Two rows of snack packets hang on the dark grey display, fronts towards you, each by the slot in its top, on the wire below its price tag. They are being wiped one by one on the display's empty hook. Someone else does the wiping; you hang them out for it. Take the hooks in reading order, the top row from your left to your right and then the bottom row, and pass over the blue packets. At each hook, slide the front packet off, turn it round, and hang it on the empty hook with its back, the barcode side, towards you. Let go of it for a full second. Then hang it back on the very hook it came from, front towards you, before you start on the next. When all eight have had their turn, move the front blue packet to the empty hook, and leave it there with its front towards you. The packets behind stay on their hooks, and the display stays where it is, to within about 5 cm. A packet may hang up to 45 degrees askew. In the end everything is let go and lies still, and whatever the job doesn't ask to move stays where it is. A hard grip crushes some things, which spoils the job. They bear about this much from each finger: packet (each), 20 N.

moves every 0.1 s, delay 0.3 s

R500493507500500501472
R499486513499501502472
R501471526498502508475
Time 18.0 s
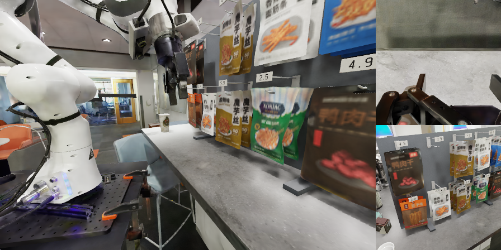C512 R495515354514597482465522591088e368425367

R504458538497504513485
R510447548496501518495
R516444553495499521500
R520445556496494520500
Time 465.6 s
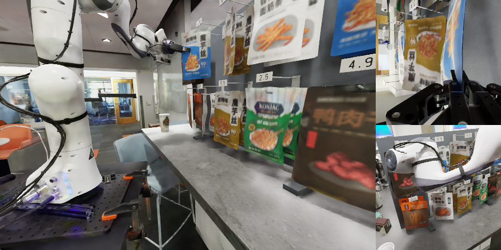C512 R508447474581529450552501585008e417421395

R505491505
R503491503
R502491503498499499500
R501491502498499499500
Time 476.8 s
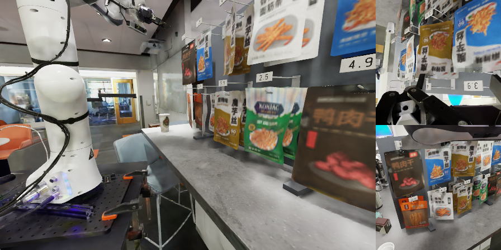C512 R476415472576553462544501590088e405419390

hold
hold
hold
hold
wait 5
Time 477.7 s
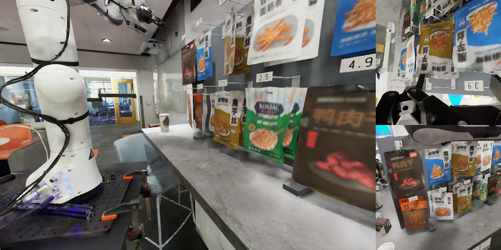C512 R476415472576553462544501590088e405419390

hold
hold
hold
hold
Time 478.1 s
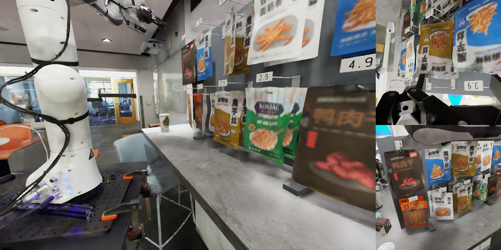C512 R476415472576553462544501590088e405419390

done
